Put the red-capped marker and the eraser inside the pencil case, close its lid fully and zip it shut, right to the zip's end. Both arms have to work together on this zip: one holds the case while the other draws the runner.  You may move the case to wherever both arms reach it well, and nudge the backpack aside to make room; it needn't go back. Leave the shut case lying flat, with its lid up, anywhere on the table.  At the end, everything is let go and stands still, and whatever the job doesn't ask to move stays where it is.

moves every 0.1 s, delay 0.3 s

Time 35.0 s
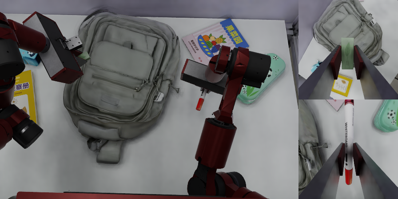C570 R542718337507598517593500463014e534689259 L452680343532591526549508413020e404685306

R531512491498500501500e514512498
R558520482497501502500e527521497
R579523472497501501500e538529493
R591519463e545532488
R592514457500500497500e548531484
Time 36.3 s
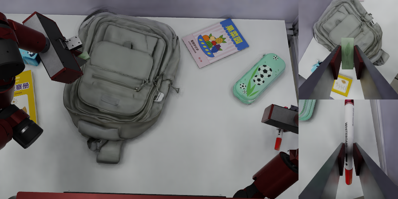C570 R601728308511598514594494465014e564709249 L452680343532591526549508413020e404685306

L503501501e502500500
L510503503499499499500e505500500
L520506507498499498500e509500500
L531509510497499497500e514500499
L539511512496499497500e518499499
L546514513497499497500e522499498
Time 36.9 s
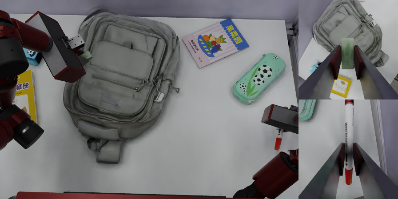C570 R601728308511598514594494465014e564709249 L455681344532591525550506414020e406685306

L553518514497499497500e524499497
L558522515497499497500e527498496
L562525515498499497500e530497495
L564528513498499498500e531496494
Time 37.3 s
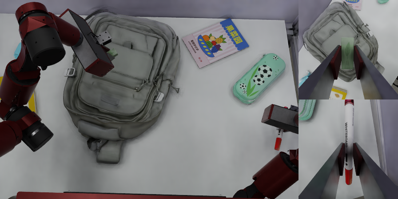C570 R601728308511598514594494465014e564709249 L473686349536591521552500415020e414684305

L565530511499499499500e533494494
L565531509e533493493
L564532506502500499500e533492492
L561532503504501500500e532492491
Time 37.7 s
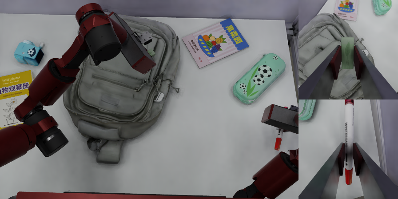C570 R601728308511598514594494465014e564709249 L503699355538590519554495416020e428682302

L557531501504502500500e531490491
L554530498504502500500e531489490
L550528497506503501500e529488490
L544525496506504501500e527488491
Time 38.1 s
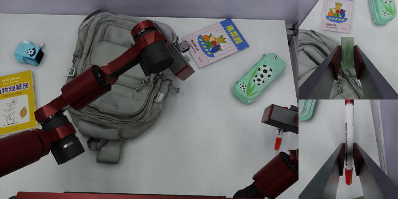C570 R601728308511598514594494465014e564709249 L527712357539590522553498415020e440679299

L539522495506504501500e525488490
L534518494506504501500e522489491
L529515493505504500500e519490492
L524512494504504500500e515491493
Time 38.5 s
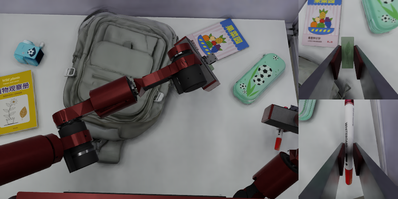C570 R601728308511598514594494465014e564709249 L549725355539588528549507413020e453673294

L518509496504503500500e513492495
L513506497503502500500e508495496
L507504497e506496497
L503500499e502499499
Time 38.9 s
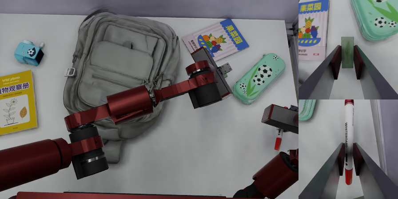C570 R601728308511598514594494465014e564709249 L559731352540586532544513411020e460670291

hold
hold
hold
hold
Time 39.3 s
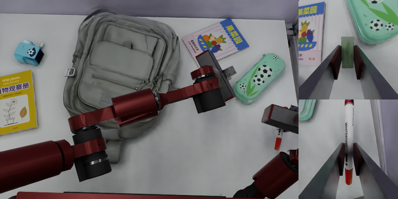C570 R601728308511598514594494465014e564709249 L561732351540585533543514411020e462669290

R500505500 L500503500
R500509501 L500506500
R500512500 L500508500
R500513500 L500509500501501500500e506505488
R500514500 L500510500e507505487
R500509499 L501507498
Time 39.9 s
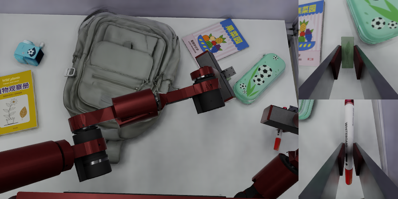C570 R601731308511598515594494466014e564709247 L561734351541585533543514411020e462669289

R500509499 L500503499
R500513500 L500504500
R500514500 L500505500
R500508500 L500503500
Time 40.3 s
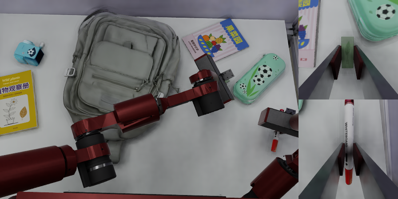C570 R601735309511598515594494466014e563710243 L561737351541585533543514411020e464670287

R500507499 Le504500495
R500510500 Le504500495
R500506500500501500523 L500500499500500500522
R500501500500501500523 L500500500500500500522
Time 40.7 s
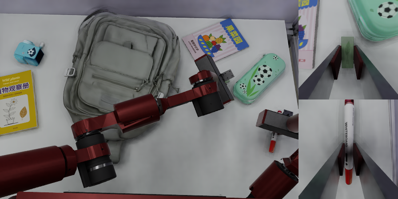C570 R601740309511598515594494466014e562710240 L561738352541585533543515411020e464670286

R500500500500500500506 L500500500500500500506
hold
hold
hold
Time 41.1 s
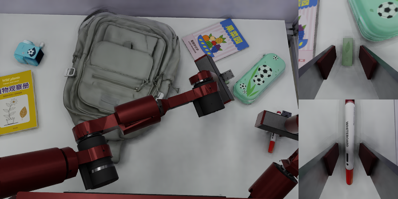C570 R601742309511598515594494466037e562710239 L561738351541585533543514411042e464671285

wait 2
R500488500500500500509 L499485498
R500475500500500500509 L498469497500501499500
R500470501501500500521 L491467482500504494511
R501471501501500500519 L484469469500506490511
R500471500500500500531 L480476462500506490512
R500471500500500500527 L479476463500506490509e481540462
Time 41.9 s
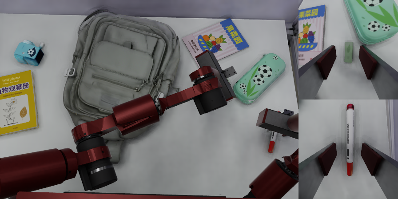C570 R600735308510598514594495466053e562709243 L561728350544584533541514410046e462674283

R501483502501501500506 L489485478500504494500e494521472
R501496501 L497499494
hold
hold
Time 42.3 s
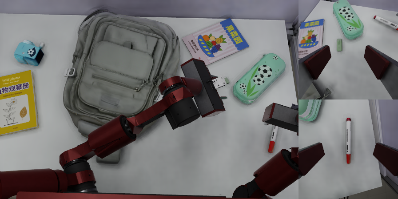C570 R601724308510598515594495465092e565708252 L553717336558576528534509406062e452692273

hold
L492488485500503495508
L485476470500505490508
L482474465500506489510
L481474464500507489509e490519466
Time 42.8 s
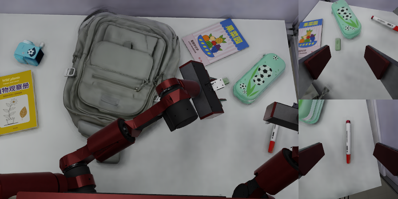C570 R601723308511598515594495465092e565708253 L552715334560575528533508406065e451694269

L482474464500506490511e495516464
L483474465500506490509
L483474464500507489507
L482473464500506489506e492511471
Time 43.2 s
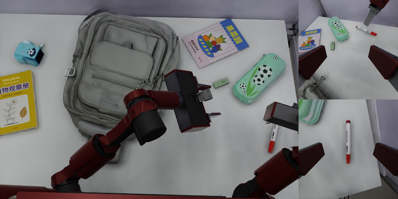C570 R601723308511598515594495465092e565708253 L543702318575563521525503403085e444703258

L489485480500503494500e500504479
L498498495
hold
hold
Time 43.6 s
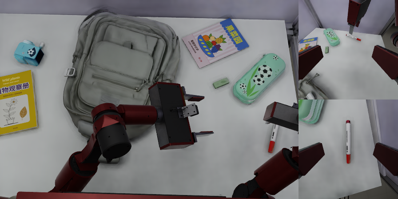C570 R601723308511598515594495465092e565708253 L536693305584552515517500401092e440708249

hold
R500501504499501500500e500499503
R500504515499504501500e498496510
R500506528500509502500e496493518
R500507539500512502500e494489526
R497509547499514502500e493485532
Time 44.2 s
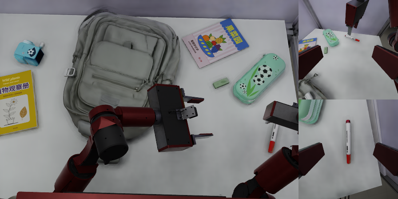C570 R601724311511598514592495462092e565707256 L536692305584552515517500401092e441708248

R494509552499515503500e493482535
R491507554500514502500e493479535
R488504552500512501500e492478533
R486502548500510501500e493478530
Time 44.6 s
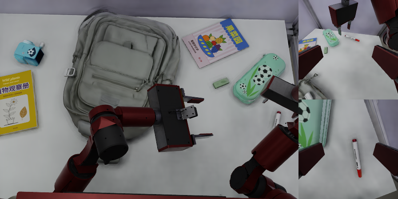C570 R601727327510599511584497445092e563702266 L536692305584552515517500401092e441708248

R486500541501509501500e494481525
R487500531501506501500e496485518
R492499518e497491511
R497499507e499496504
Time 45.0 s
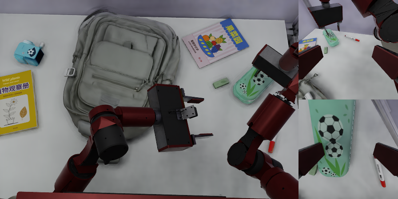C570 R597729349510599509572499430092e561694279 L536692305584552515517500401092e441708248

R499500501
hold
hold
hold
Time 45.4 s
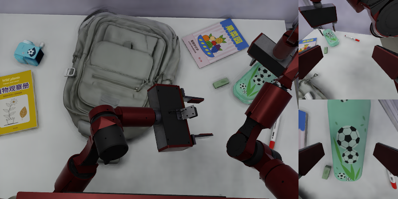C570 R594729356510599510569500428092e560690283 L536692305584552515517500401092e441708248

R500506500500501499500
R500512500
R500515499
R500514500
R500510500
R500510499
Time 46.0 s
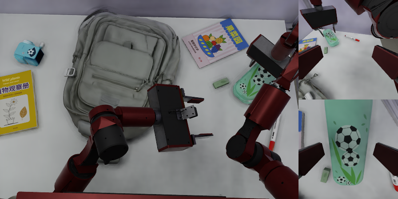C570 R595732356511599510568499427092e560691282 L536692305584552515517500401092e441708248

R500511500
R500510500
R501509500
R501509500
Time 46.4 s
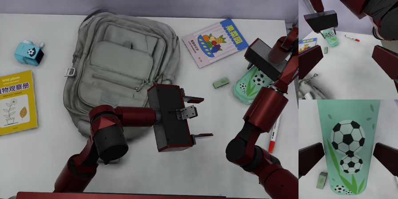C570 R594736356511599510569499427092e560692280 L536692305584552515517500401092e441708248

R500507500
R500503499500501500495
R500501500500501500495
R500501500500500500490
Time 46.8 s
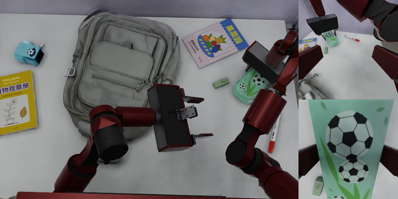C570 R594740356511599510569500427092e560693279 L536692305584552515517500401092e441708248

R500500500500500500490
R500500500500500500490
R500500500500500500495
R500500500500500500495
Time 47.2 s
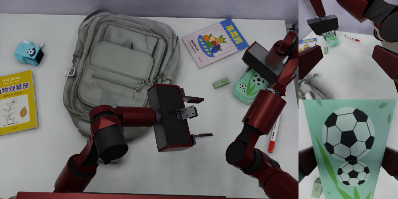C570 R594741356511599510568500427084e560693279 L536692305584552515517500401092e441708248

R500484500500500500495
R500468500500500500505
R500479501
R500495501
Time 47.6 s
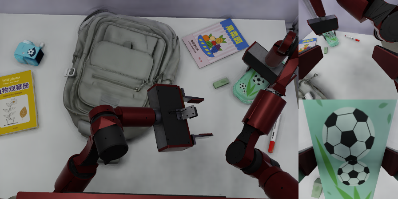C570 R594740355511599509568499427084e560693279 L536692305584552515517500401092e441708248

hold
hold
R500498498500499500500e503503498
R499495491502494501500e510512490
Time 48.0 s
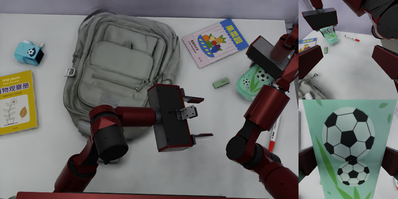C570 R595733356511599510568500426084e561692281 L536692305584552515517500401092e441708248

R495492483504488501500e519523480
R488491472504482500500e528531470
R478493459503474499500e533534462
R469497446501468498500e536533456
R465504435498466498500e536528454
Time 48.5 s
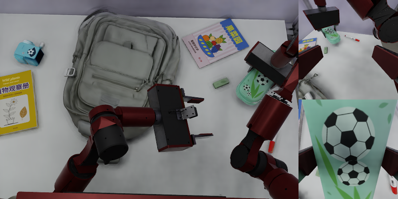C570 R591731350508599515577503436084e565698275 L536692305584552515517500401092e441708248

R466507431496466498500e533522457
R473508438496471498500e527516464
R484506459497482499500e517509478
R496503484498494499500e506503492
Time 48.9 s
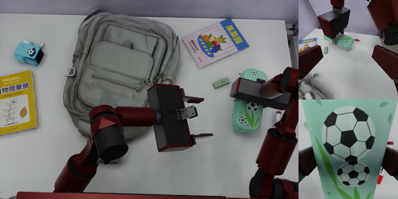C570 R575730323501599516599501486084e579711257 L536692305584552515517500401092e441708248

R500500498
hold
hold
hold
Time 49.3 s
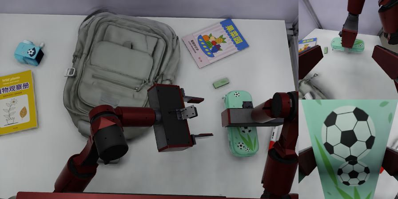C570 R571732313500599514600500501084e585714249 L536692305584552515517500401092e441708248

R500505500
R500510500
R500512499
R500513499
R500514500
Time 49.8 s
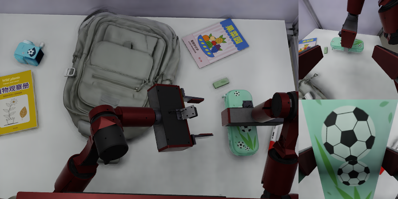C570 R571733313500599514600500501084e585714249 L536692305584552515517500401092e441708248

R500510500
R500509500
R500511500
R500507499500500501514
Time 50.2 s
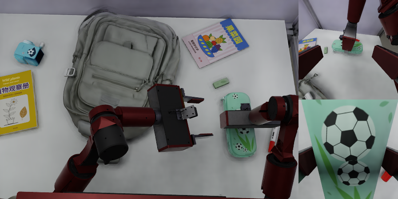C570 R571739313500599514600499501084e585715244 L536692305584552515517500401092e441708248

R500502499500500501508
hold
hold
hold
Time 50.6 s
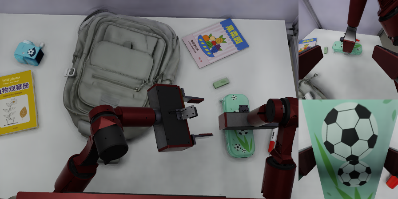C570 R571741313500599514600500502090e586716242 L536692305584552515517500401092e441708248

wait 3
R500487500
R500473500
R504471501
R508472501
R505484501
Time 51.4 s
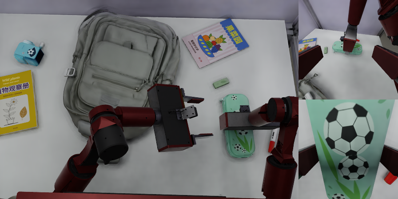C570 R571737312500599513600500502092e586715245 L536692305584552515517500401092e441708248

R501496501
hold
hold
R497501503e500499503
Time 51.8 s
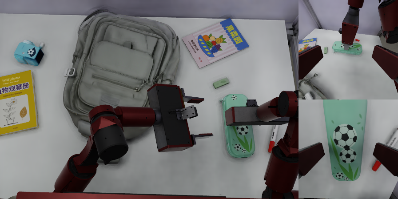C570 R573729313500599514600500501092e586713252 L536692305584552515517500401092e441708248

R491503512497499501500e501496515
R484503523494498501500e502491531
R480502531492497501500e503486543
R479500536491498501500e504481549
R482499535490500499500e505477550
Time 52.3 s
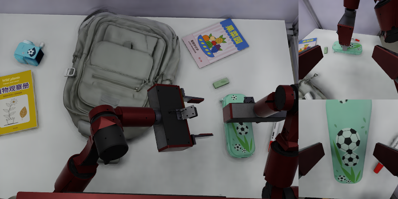C570 R570730316499599511600501502092e587712257 L536692305584552515517500401092e441708248

R487496533490501498500e504474549
R493495527491501498500e504475541
R496494521493502498500e504479532
R499496512496502498500e502487519
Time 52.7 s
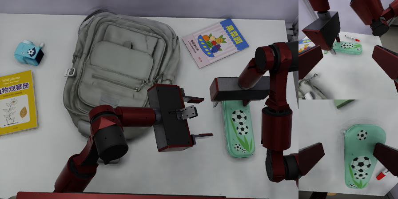C570 R562730330498600496600502504092e589704276 L536692305584552515517500401092e441708248

R500498505e500494508
hold
hold
hold
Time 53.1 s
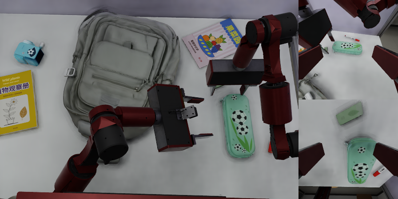C570 R561728338501599488600500502092e590696288 L536692305584552515517500401092e441708248

hold
L505503501e501500500
L518512504e503499498
L533522507500500499500e507497496
L545532507500499498500e510496494
L549540504e511496492
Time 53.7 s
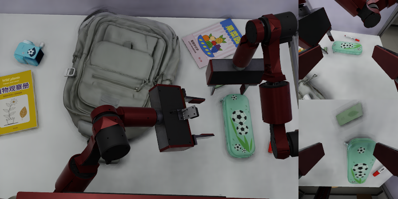C570 R561728338501599487600500502092e590696288 L538694306584552514517500401092e441707247

L549546501500499498500e512495492
L545544497500499497500e511495492
L538540493e511495494
L528533492500500499500e508496496
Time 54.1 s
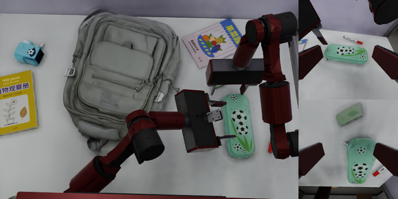C570 R561728338501599487600500502092e590696288 L557709308585550515518500402092e445706245

L516519495e504498497
L505508498e502499498
hold
hold
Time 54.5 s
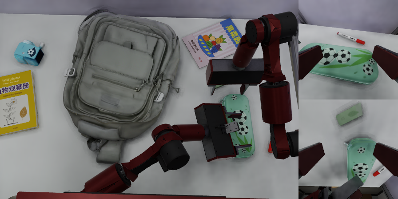C570 R561728338501599487600500501092e590696288 L572725305586549515518499402092e449704243

hold
hold
R500500500500500500460 L499503500
R500500500500500500460 L498506500
R500500500500500500460 L498507500500499499500
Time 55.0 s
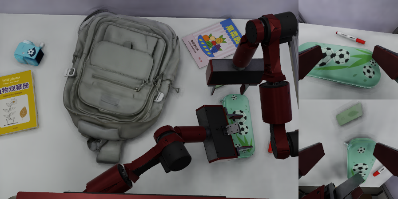C570 R561728338501599487600500501092e590696288 L572726304586548515518499402092e449704243

R500500500500500500460 L499505500e506497489
R498500498501500500464 L499504500e509496488
R497501496501500500478 L499502499
R497501496 L498503498
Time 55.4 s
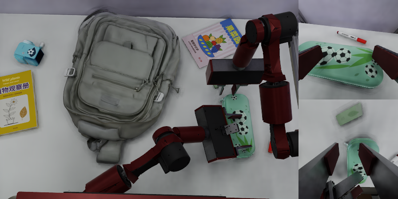C570 R561728338501599487600500501021e590696288 L571729305586548517519500402092e449704241

R498501497501500500500 L499503499
R498501497 L499503499e506497494
R498501497501500500500 L499503499e507496492
R498501498 L499502498
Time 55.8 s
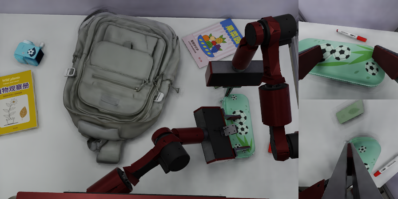C570 R560729337501599488600499501000e590697287 L571729305587547516519499402092e451703238

R498501497 L499502499
R498501497501500500500 L499503499
R498501498 L499503499
R499501498501500500500 L499503499e505497495
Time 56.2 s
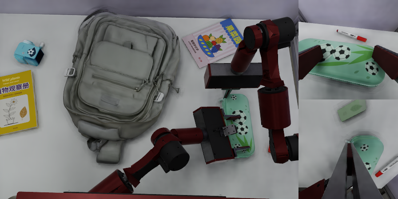C570 R559729336501599489600499501000e590698285 L571729305587547517519500402092e452703236

R498500498 L499504499e505497494
R498500498501500500500 L499504498
R499501497 L498504498
R498501497 L498504498
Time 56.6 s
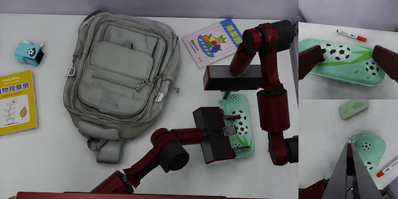C570 R559730335501600491600499501000e589699284 L571729305587546517519500402092e452702235

R498501498501500500500 L498505498
R499501499 L498505499
L499504498
L499504498e504498497
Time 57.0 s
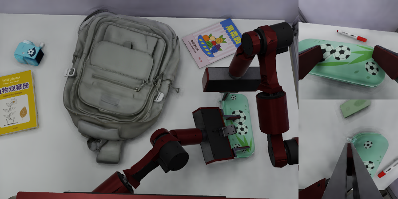C570 R558730334501600492600499501000e589700283 L571729305587545517520500402092e453702234

L499503499e504498498
L499503499
L499504498
L498504498
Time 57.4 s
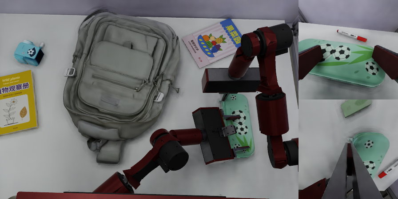C570 R558730333501600492600499501000e589700283 L571729305588545517520500402092e453702234

L498504499
L499504498
R499504496499500500500 L499504498
R498509493497500500500 L499504499
R498512492496500500500 L499504498
R498512491497500500500 L499504498
R498509493497499500500 L499504498
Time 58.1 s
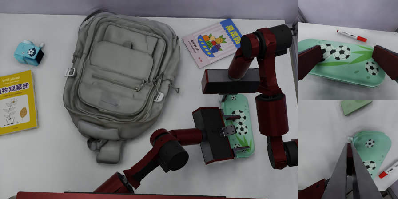C570 R557732332501600491600499501000e589701282 L571729305588545517520500402092e453702234

R500511496 L499505498
R503513499 L498505498
R504513499 L499505498
R504513500 L499505498
